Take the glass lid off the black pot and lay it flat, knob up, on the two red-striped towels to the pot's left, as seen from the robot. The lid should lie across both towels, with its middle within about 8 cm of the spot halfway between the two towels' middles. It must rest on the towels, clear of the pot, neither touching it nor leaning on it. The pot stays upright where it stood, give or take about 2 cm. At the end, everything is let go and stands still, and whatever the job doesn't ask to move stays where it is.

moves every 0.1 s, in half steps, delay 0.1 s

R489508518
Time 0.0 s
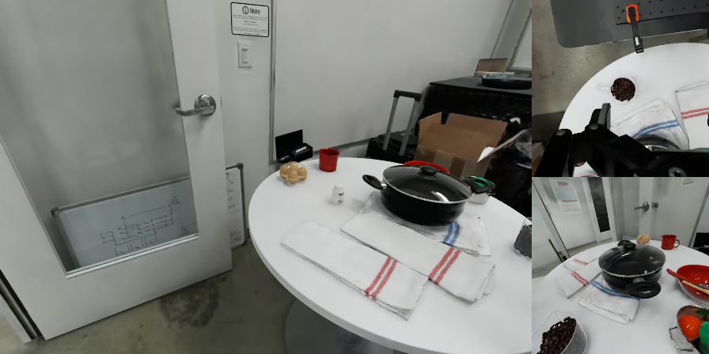C527 R673515357515599493411510456084e709424254

R477516534500500502500
R460530565503500504500
R443540588
R427550611499502506500
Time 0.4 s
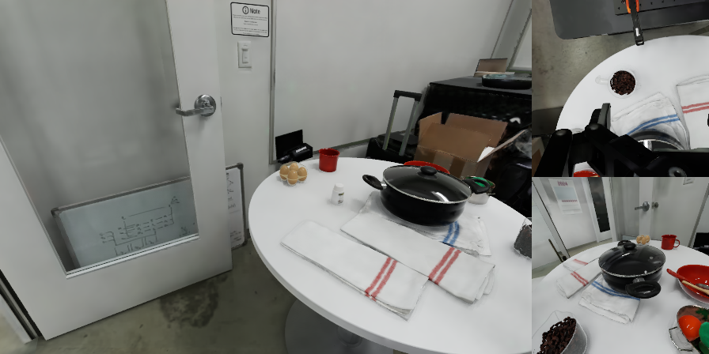C527 R669518363514599496411510455084e706422260

R415556627499502506500
R411562638497502507500
R410566644497504507500
R408568647497504507500
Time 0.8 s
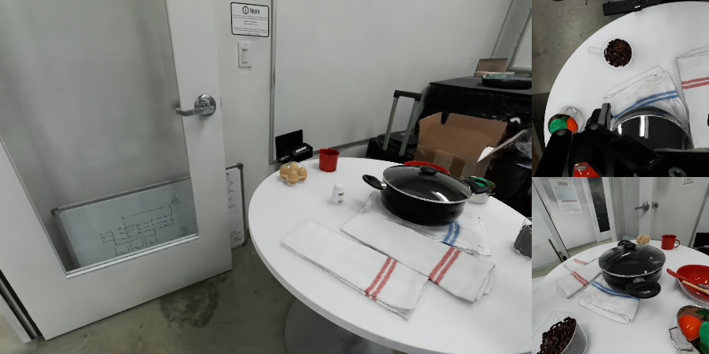C527 R658526379510599498411508454084e697417278

R408570647497504507500
R410574646499504508500
R412576646499502508500
R414582644499502508500
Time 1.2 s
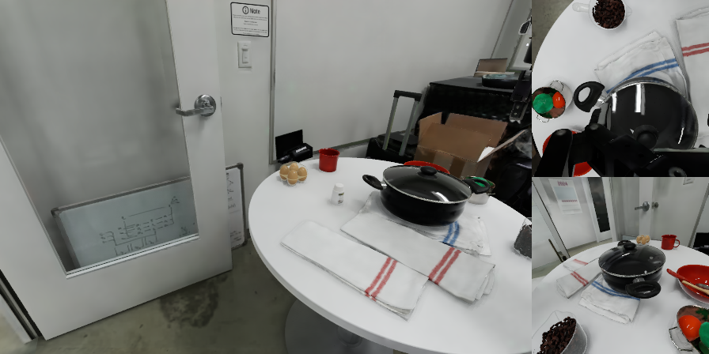C527 R645538401506600499410505456084e684418303

R415584641499500508500
R420586632499498506500
R425588626501498506500
R434582608501498506500
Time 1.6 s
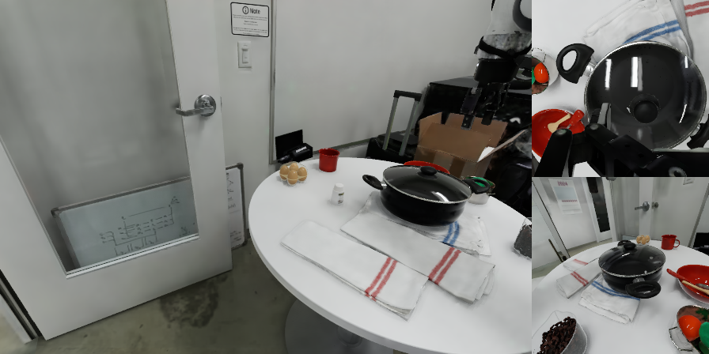C527 R636548416504600499410503457084e675424319

R440574595501498506500
R452560577501498506500
R458548564501498506500
R471528543499496506500
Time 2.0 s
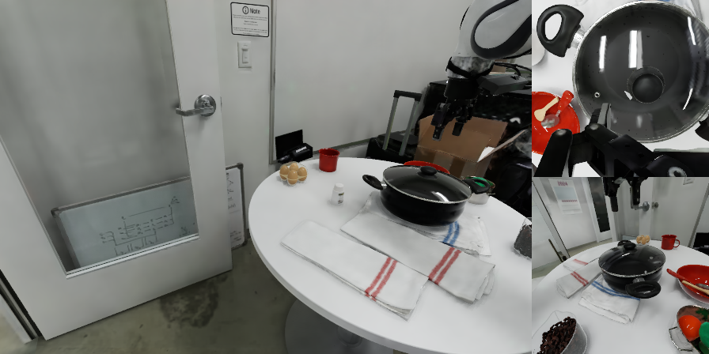C527 R629559426502600500410502457084e669432331

R480514529499496504500
R487502518
R490498514
R491496509
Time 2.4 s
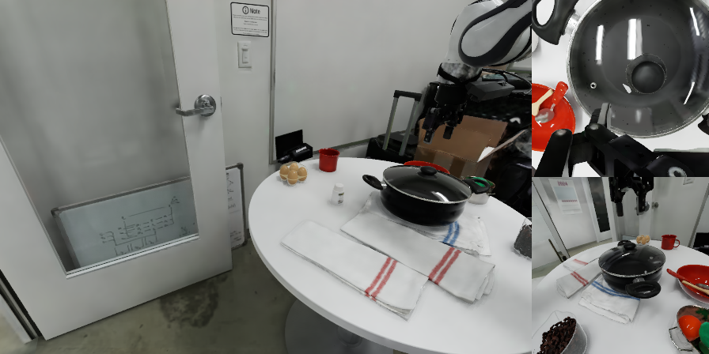C527 R628561429502600500410502456084e667435334

R493498507
R495500505
hold
hold
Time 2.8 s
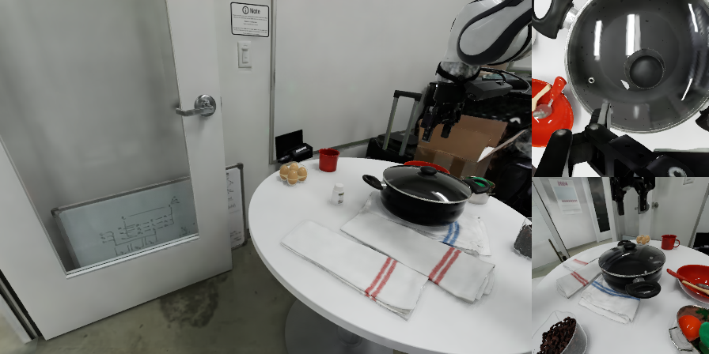C527 R627560430500600501411501455084e667435334

hold
hold
hold
hold
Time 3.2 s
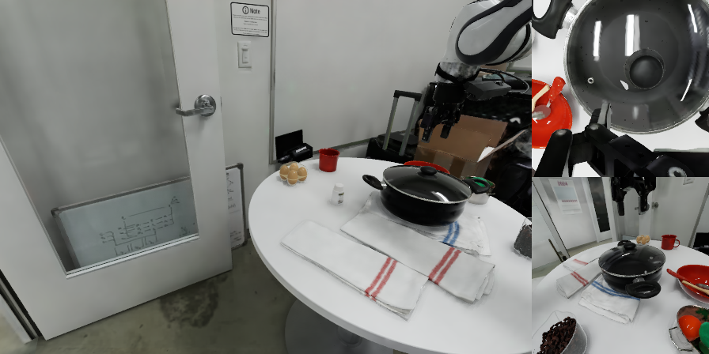C527 R627561430500600500411500455084e667436335

hold
R503518495
R507538491
R508566487
R509588482
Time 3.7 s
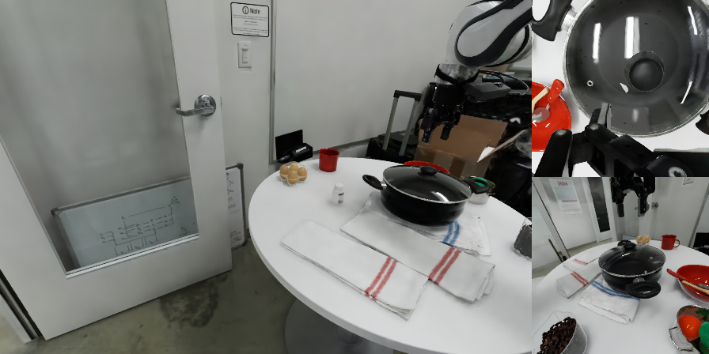C527 R627565429501600498411500455084e666438337

R508596487
R506596489
R503582495
R502570500505500503500
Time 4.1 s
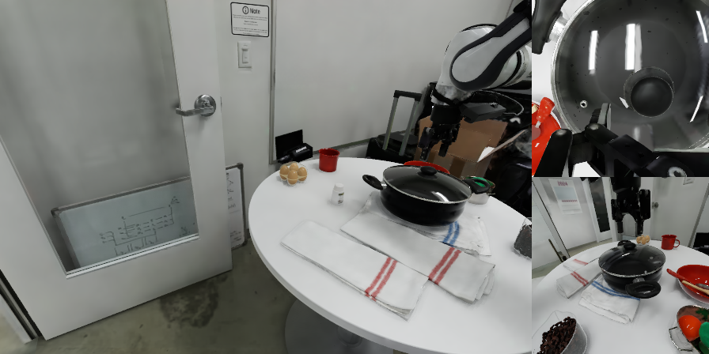C527 R628579427501600497410500455084e664442341

R500552502505500503500
R500540502507500503500
R499524504507500503500
R497512505
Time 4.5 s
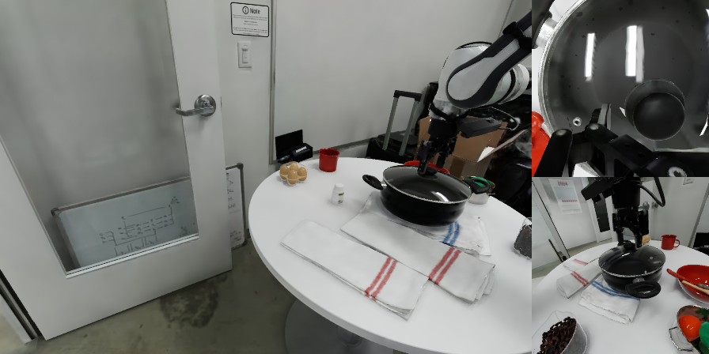C527 R628585427501600498410500456084e663445343

R499504504
R499500504
hold
hold
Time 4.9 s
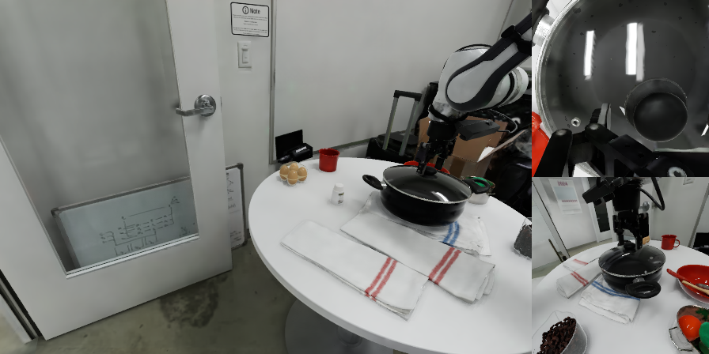C527 R628585428500600499410500456084e663446344

hold
R501502494
R501500494
R501498496
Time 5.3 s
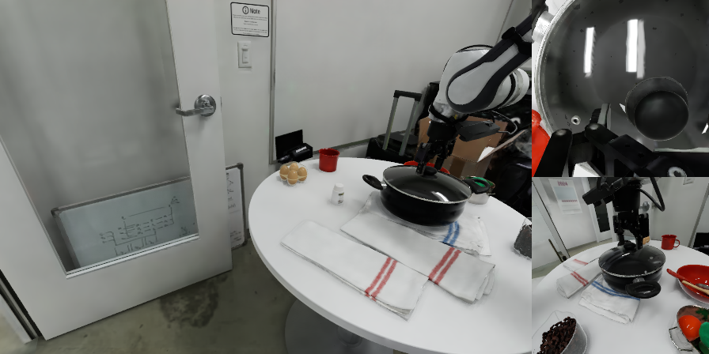C527 R628586427500600500410500456084e663446344

R502496498
R502496500
R500496500
R500496500500500500460
R500496500500500500460
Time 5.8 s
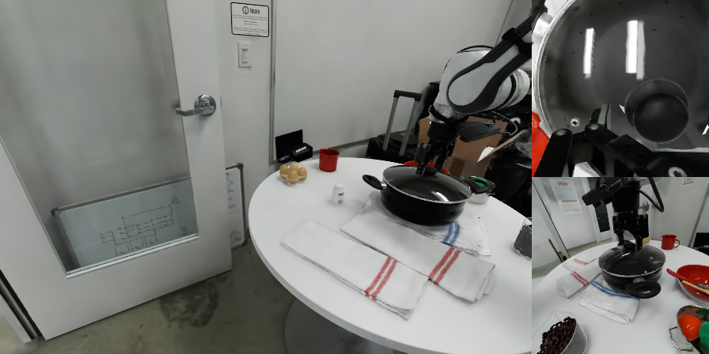C527 R628586427500600500410500456076e663446344

R500496500500500500460
R500496498500500500460
R502498498500500498460
R502500498498500498460
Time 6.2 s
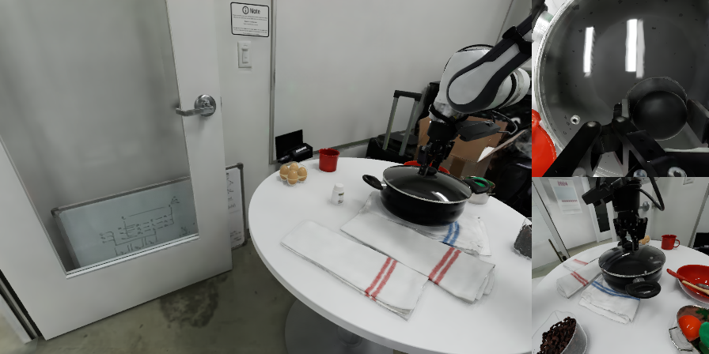C527 R628585428499600501410500456046e663445343

R503504495498500498460
R503504495498500498460
R503504495498500498460
R503504495
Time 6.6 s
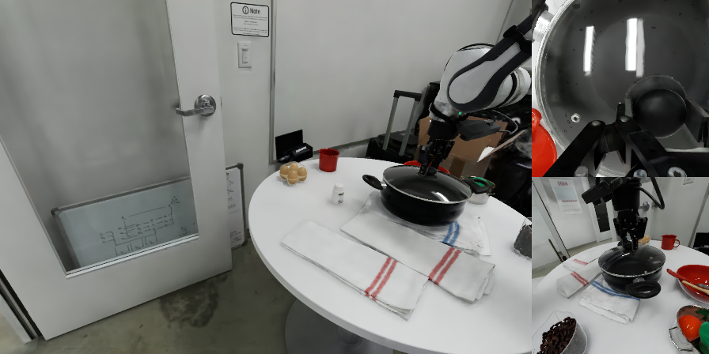C527 R628585427500600500410500456046e663445343

R503504495
R503504495
R503504495
R503490495
R502474498
R499448496
R495422497
R485410492
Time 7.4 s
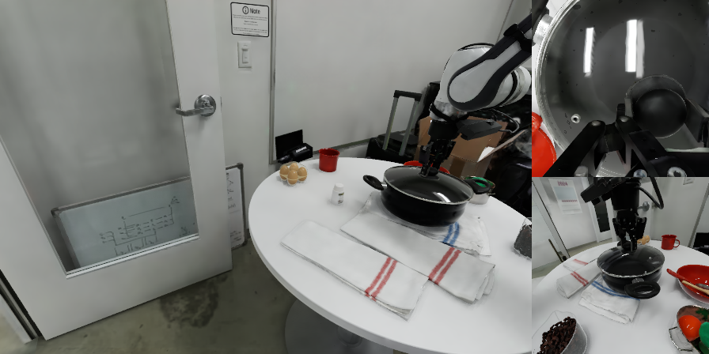C527 R628584426500600498410499456046e664444342

R476404488
R478422491
R484442499506502501490
R491460506506504501490
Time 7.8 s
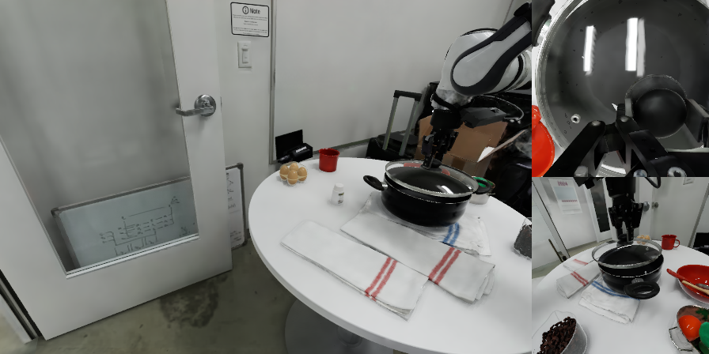C527 R626576423500600497411499454046e665440339

R496468511506504501490
R496470513508504501490
R494468515508504501490
R494470515508504501490
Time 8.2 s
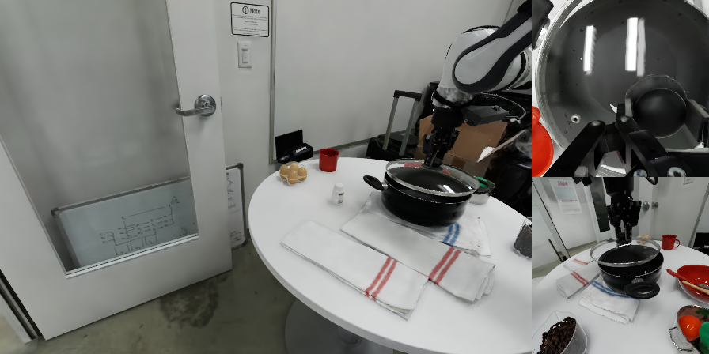C527 R626574423500600497411499455046e665439337

R496476511506502499490
R499488506
hold
R502506502
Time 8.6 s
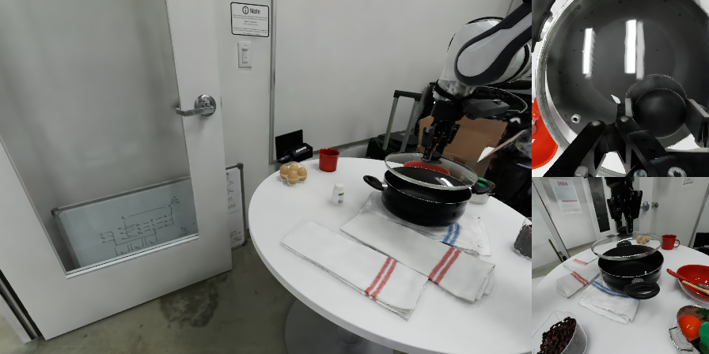C527 R625571424500600499410500456046e665438336

R502508502
R501506504
R499504504
R499504504
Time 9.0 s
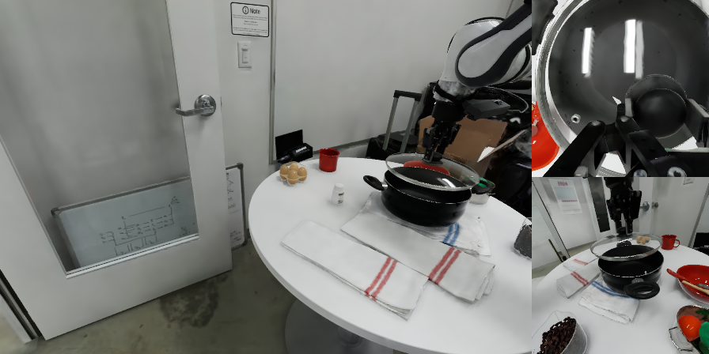C527 R626571424500600499410500456046e665438336

R497504505
R497504505
R499504504
R499504504
R499504504
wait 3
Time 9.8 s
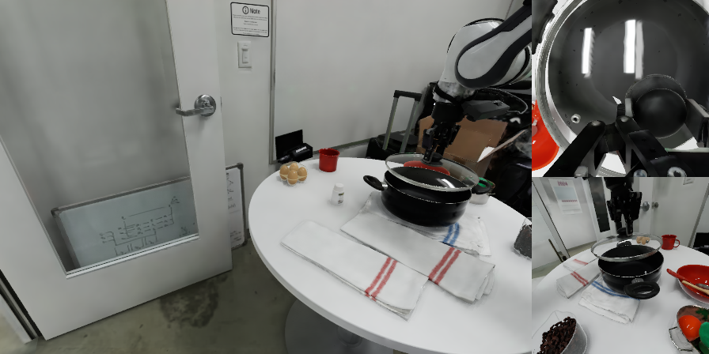C527 R626572424500600500410500456046e665438336

R499498504
R499498504
hold
hold
hold
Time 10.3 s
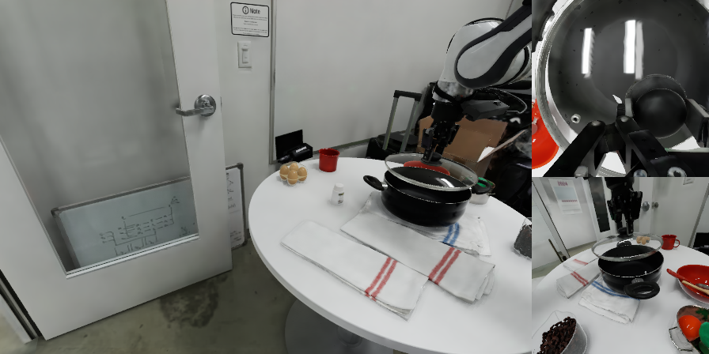C527 R625572425500600500410500456046e665438336

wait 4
R483498482
R466496465
R435494438
R411492411
R393488388
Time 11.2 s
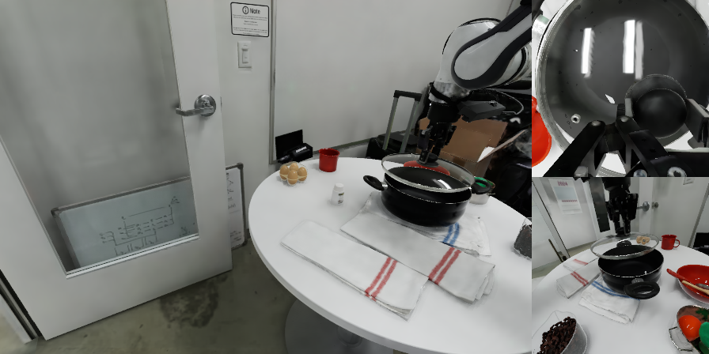C527 R616572419501600499411500455046e662438334

R387484375
R388478370
R390476372
R394476373
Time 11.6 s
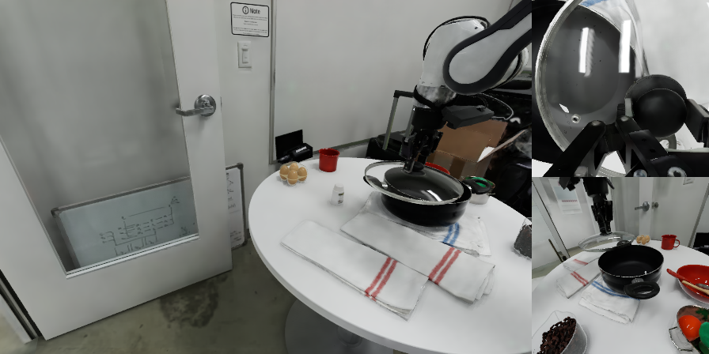C527 R599571404501600499411500455046e657436329

R397478375
R399494379
R400510380
R424554403
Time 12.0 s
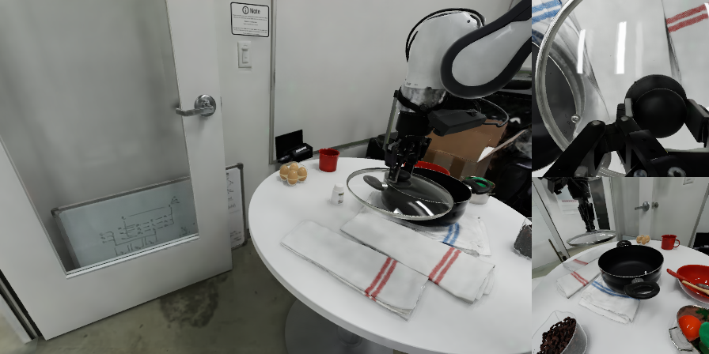C527 R579571384501600499411500455046e650437324

R444598428
R476634463
R498654490
R507644507
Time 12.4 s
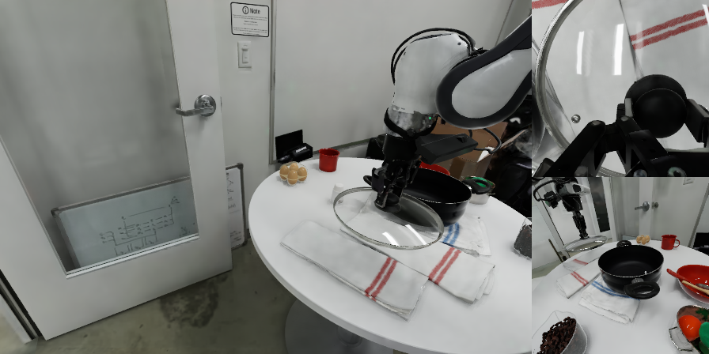C527 R574585377501600499411501455046e644442324

R507628515
R501600518
R499580516
R496558513
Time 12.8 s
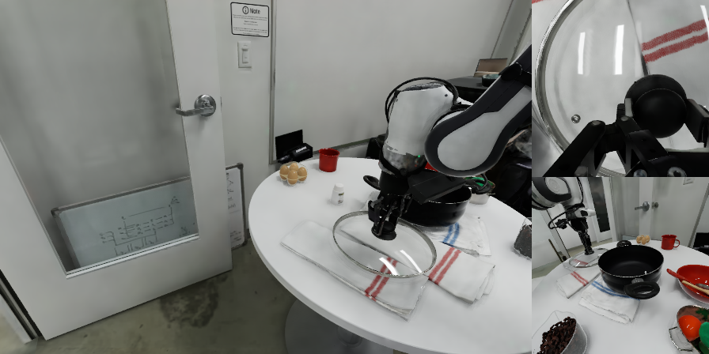C527 R576603378502600499410501456046e638452330

R495544509
R497526505
R496512503
R500506502
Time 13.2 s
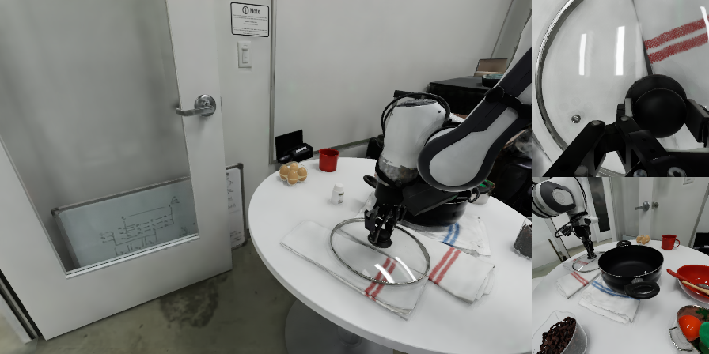C527 R576608379501600499410501456046e636457331

R502506500
R502506500
R502506500
R502506500
R504506497
R504506497
R504506497
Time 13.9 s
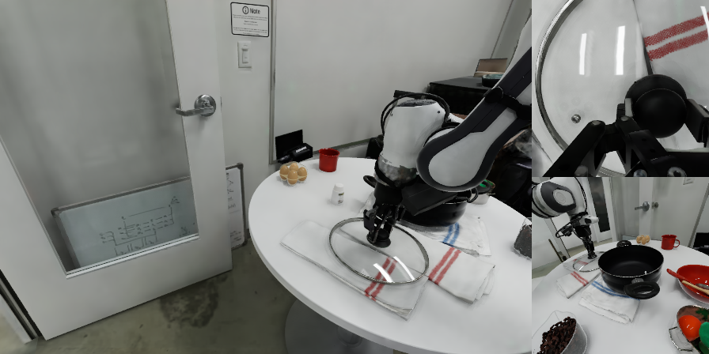C527 R575608380501600500410501456046e636457332

R503506495
R503506495
R503504495
R503504495
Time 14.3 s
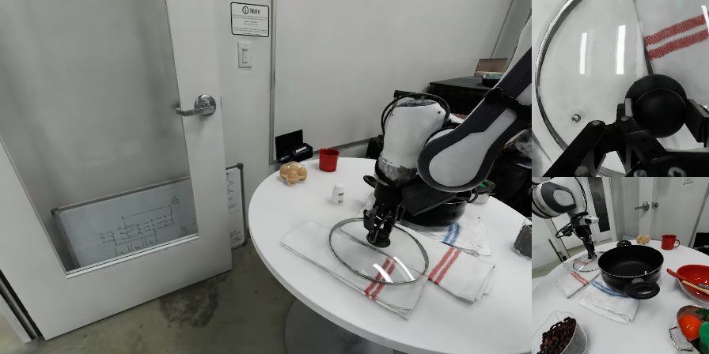C527 R575608380500600500410500456046e636457332

R503504495500500500538
R503504495500500500538
R503504495500500500538
R503502495500500500530
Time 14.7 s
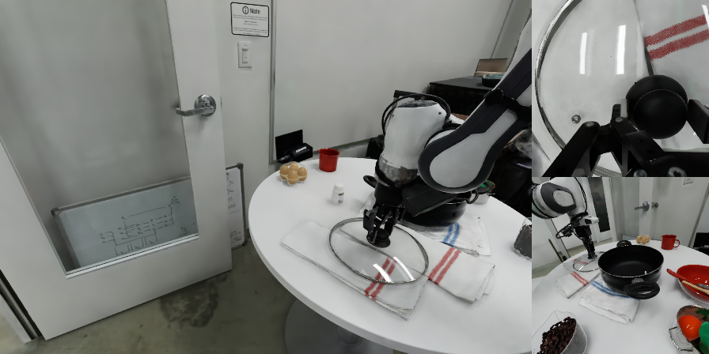C527 R576609380500600500410500455067e636457332

R502496498500500500521
R500494498500500500512
R498492498
R498492498
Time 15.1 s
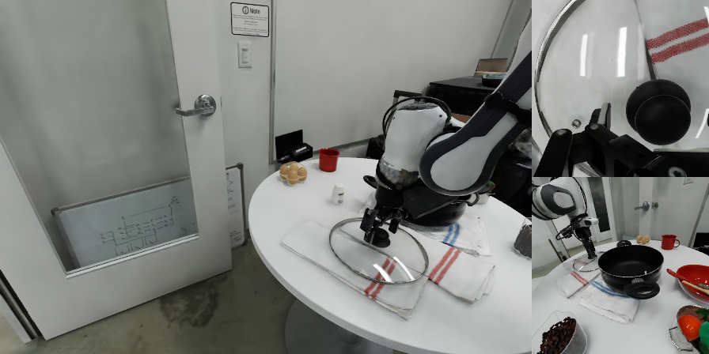C527 R576609380500600500410500455084e636458332

R498492498
R498492498
R500494498
R502496498
R502498498
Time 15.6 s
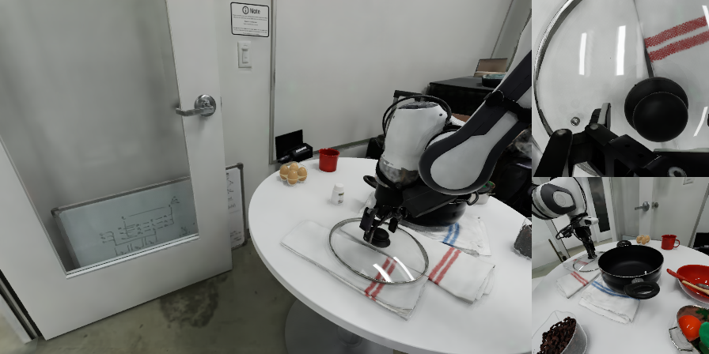C527 R575608380500600500410500455084e636456332

R504498497
R504478497
R504458497
R504426497
R505400495
R507390495
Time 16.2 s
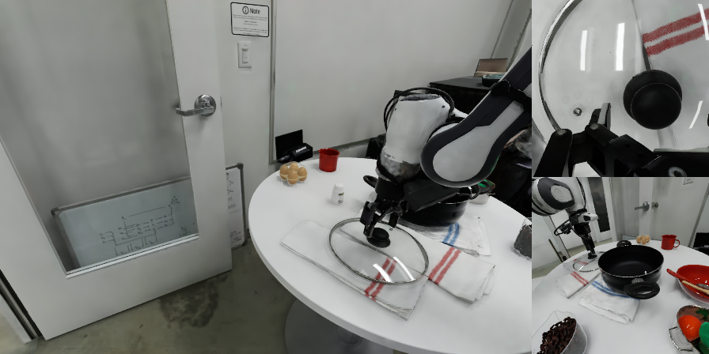C527 R575599380499600501411500455084e639451329

R509390492
R511408490
R511424490
R511454490
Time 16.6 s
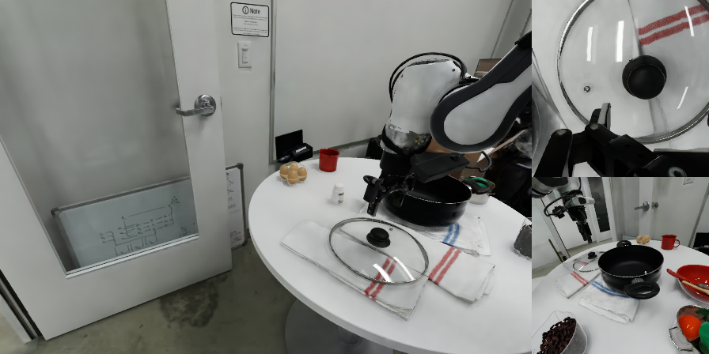C527 R575586380499600501411500455084e643444326

R509478492
R507494493
R505502495
R504504497
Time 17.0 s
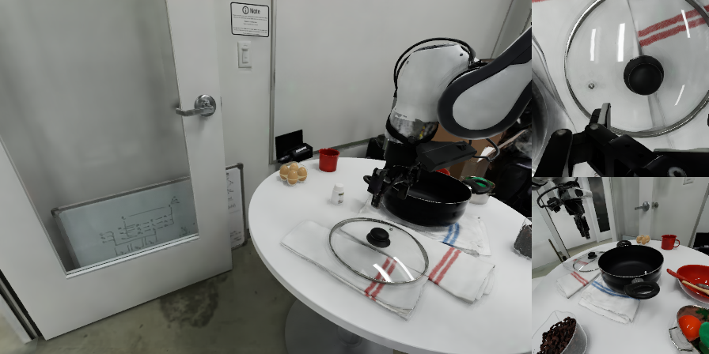C527 R576583380500600501411500455084e645441324

hold
hold
hold
hold
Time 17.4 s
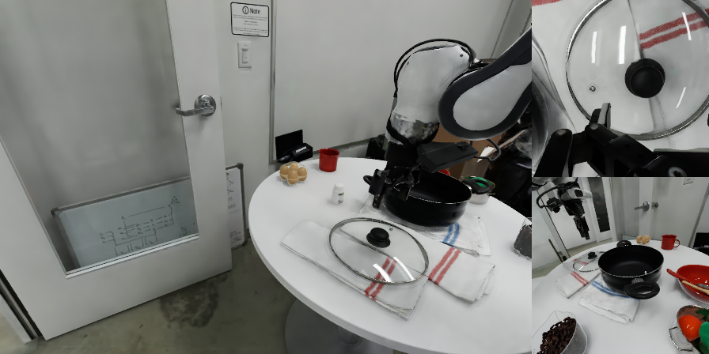C527 R576583379500600500410501455084e645441324

hold
R496500501
R494500501
R494500501
R496500501
R496500503
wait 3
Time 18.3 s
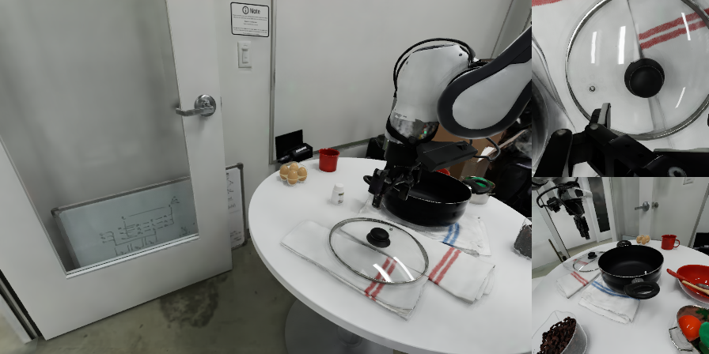C527 R576583379500600500410500456084e645441325

hold
hold
hold
hold
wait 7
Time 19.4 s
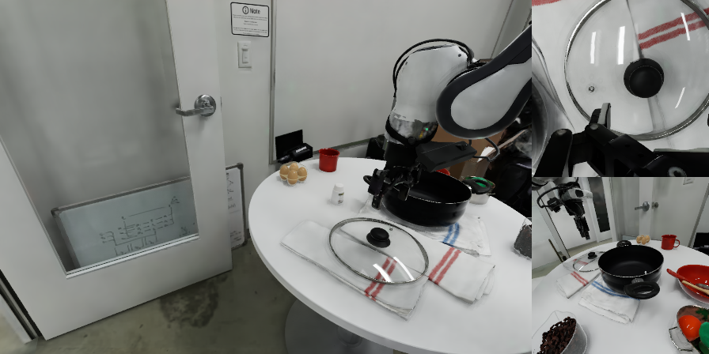C527 R576583379500600500410500455084e645441325

hold
hold
hold
hold
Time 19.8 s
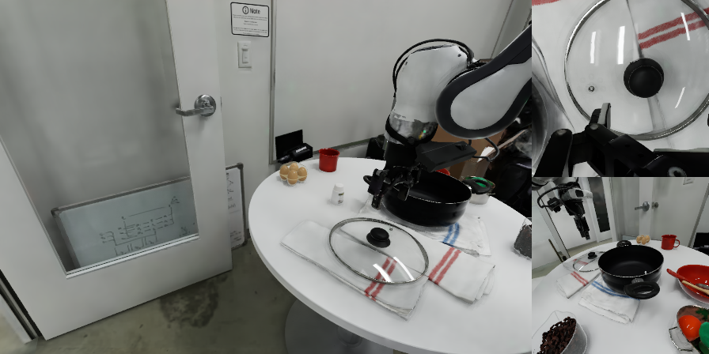C527 R576583379500600500410500455084e645441325

done
